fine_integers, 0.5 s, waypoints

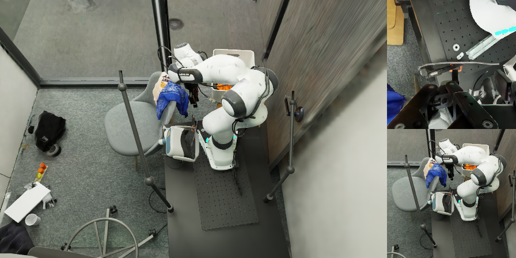R 130 -189 338, -18 37 -91, 25 91 32, 45. Camera 224 604 1586, -4 -45 -89, -100 10 0
12990,-18919,33779,-3109,-28539,-5220,4513

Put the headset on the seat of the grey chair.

17113,-9368,32024,550,-29070,-5125,4453
